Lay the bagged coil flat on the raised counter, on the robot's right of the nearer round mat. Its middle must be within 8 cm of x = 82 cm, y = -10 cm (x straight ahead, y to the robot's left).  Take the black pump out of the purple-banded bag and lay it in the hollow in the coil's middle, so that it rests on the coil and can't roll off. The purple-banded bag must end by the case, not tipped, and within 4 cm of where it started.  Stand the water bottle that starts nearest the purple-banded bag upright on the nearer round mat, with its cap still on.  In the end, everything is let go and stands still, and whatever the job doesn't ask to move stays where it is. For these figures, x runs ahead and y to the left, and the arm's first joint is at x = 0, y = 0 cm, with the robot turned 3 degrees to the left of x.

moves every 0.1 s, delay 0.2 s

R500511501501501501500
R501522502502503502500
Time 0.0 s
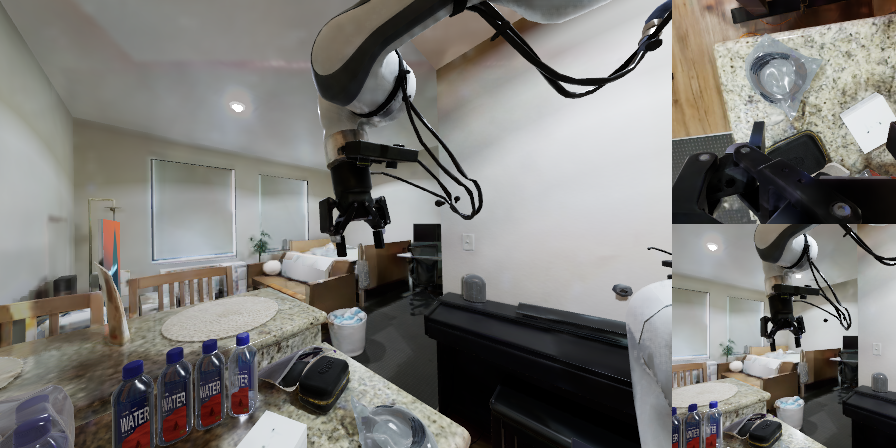C499 R513514349513599496417508445088e591448270

R501535503504505503494
R502544504505507504494
R504544503505507504500
R506545502506508504500
R507545503506508505500
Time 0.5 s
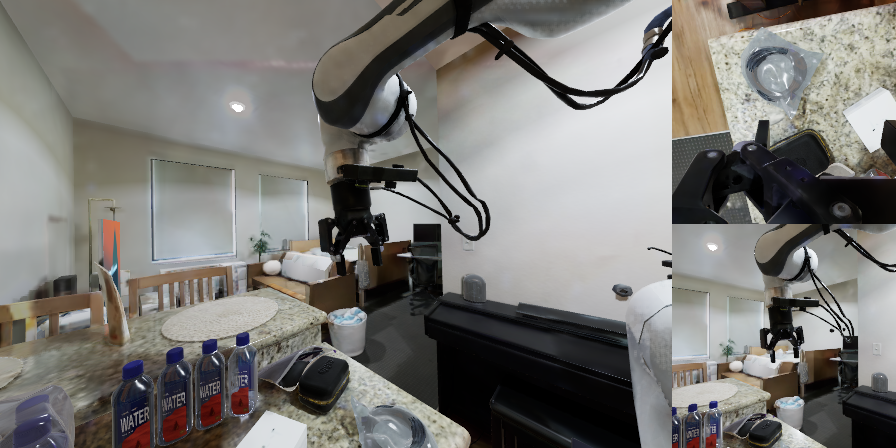C499 R512524350511599497415508448081e592448270

R507546504507509505500
R507533502506507504500
R507534502506507504492
R506536503507508504492
R506542504507508505495
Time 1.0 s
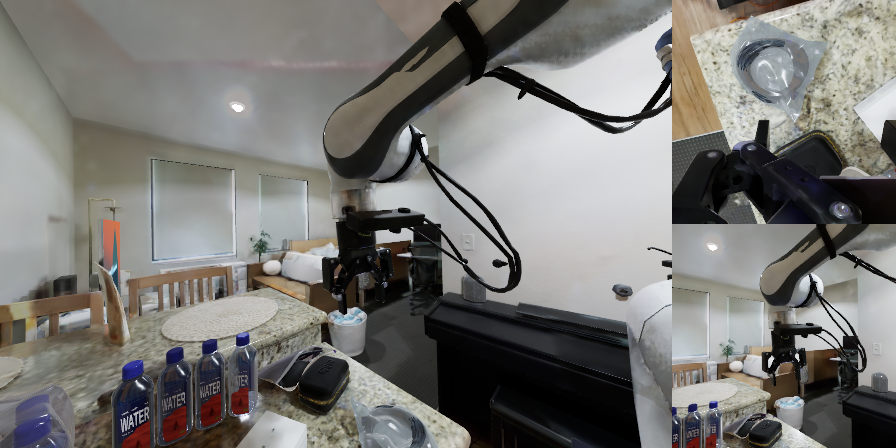C499 R513540351507600501411507455080e592448269

R506533503506507504500
R506534504506507503500
R505536505506508504500
R504543506506508504500
R504534505505507503500
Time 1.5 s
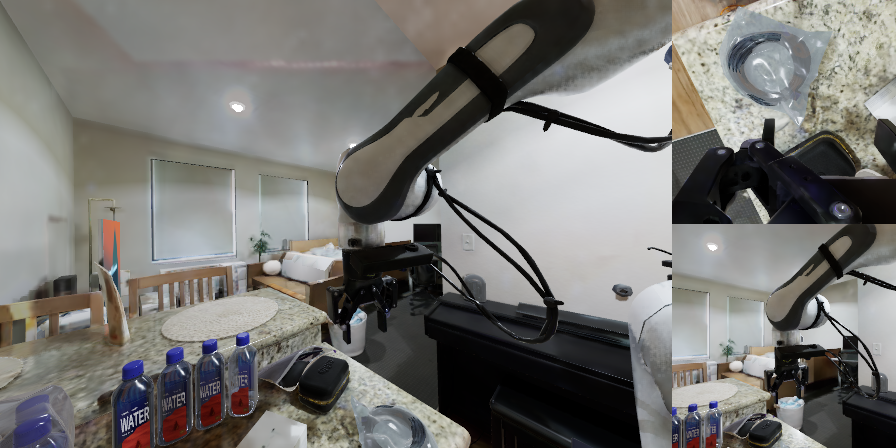C499 R514554352503600506408505462074e592448268

R504537505505507502487
R503539507505507503487
R504543508506507503490
R505535507505506502500
R505532506504506501500
